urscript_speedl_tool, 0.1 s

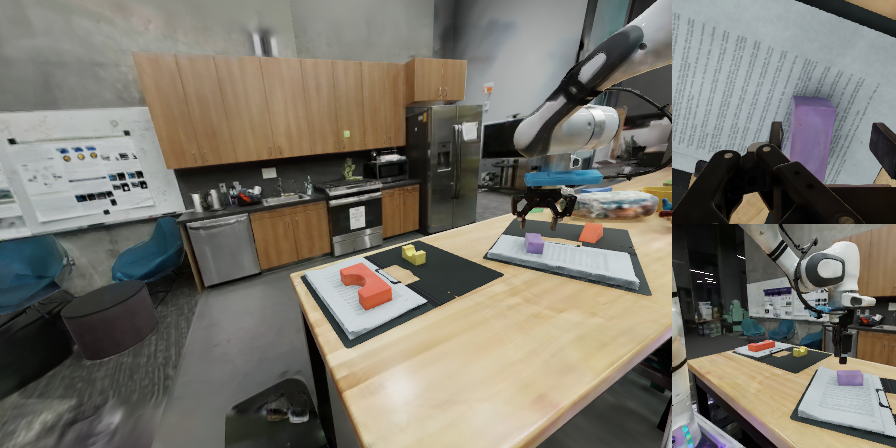R 578 273 651, 1 100 -1, -89 2 45, 63. Camera 369, -3 30 95, 100 10 0

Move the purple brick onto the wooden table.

speedl(in_tool([-0.032, -0.010, 0.016, -0.01, 0.02, 0.08]), a=5)
rq_move(65)
